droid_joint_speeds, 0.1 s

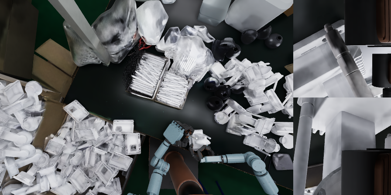R joints 99 -91 59 83 80 -68 28, 268 -78 41, 86 9 -51, -1 -98 -19, 69, tips -73 -65 114, -93 -149 119, -65 -153 116, -14 -81 61, 5 -92 53. L joints -77 -108 -82 55 -141 -52 -59, 340 -9 90, -33 -79 -52, 94 -32 -12, 6, tips -69 87 94, -69 106 104, -42 103 94, -12 82 61, 8 92 54. Camera 499 264 1082, 7 0 -100, 1 -100 0

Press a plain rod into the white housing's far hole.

[0.00, 0.00, 0.00, 0.00, 0.00, 0.00, 0.00, 0.54, 0.000, 0.000, 0.000, 0.000, 0.000, 0.000, 0.000, 0.000, 0.000, 0.000, 0.000, 0.000, 0.000, 0.000, 0.000, -0.01, 0.01, -0.01, -0.02, -0.01, -0.02, 0.00, 0.97, 0.000, 0.000, 0.000, 0.000, 0.000, 0.000, 0.000, 0.000, 0.000, 0.000, 0.000, 0.000, 0.000, 0.000, 0.000]
